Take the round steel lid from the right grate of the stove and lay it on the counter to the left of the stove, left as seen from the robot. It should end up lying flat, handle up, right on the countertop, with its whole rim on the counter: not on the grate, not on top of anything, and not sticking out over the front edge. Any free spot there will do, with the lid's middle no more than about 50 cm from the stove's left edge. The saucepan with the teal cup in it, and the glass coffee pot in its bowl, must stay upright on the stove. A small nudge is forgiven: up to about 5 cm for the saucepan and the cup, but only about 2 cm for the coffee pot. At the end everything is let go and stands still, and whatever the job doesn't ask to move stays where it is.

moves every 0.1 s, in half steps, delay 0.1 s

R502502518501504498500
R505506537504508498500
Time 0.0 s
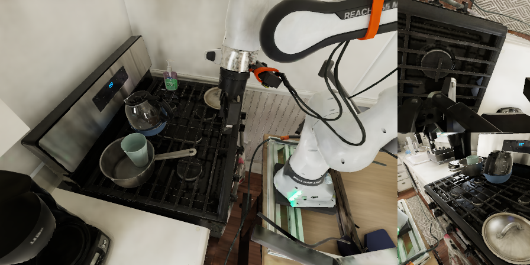C549 R518609348490596475503475403088e641533335

R511512579505512496500
R514518614508516496500
R517522650509518494500
R517524671509518494500
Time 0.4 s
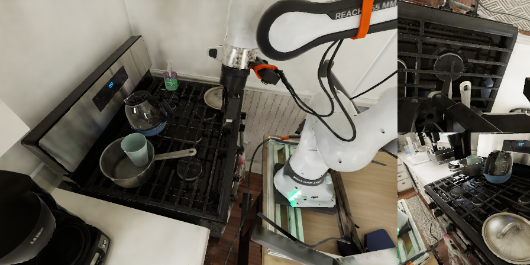C549 R520612358490597478496477403088e639532334

R516528683509520494500
R515530689510520492500
R514534691511520490500
R514538691512520489500
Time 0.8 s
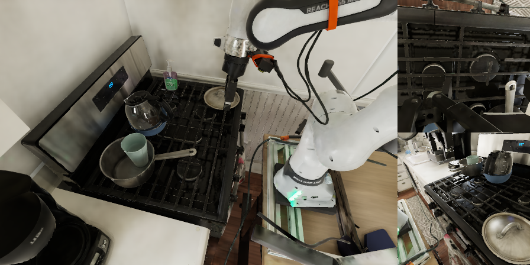C549 R524616383490598483484482403088e631527333

R515542692512520489500
R517546693510520488500
R517550693510520488500
R519554694512520486500
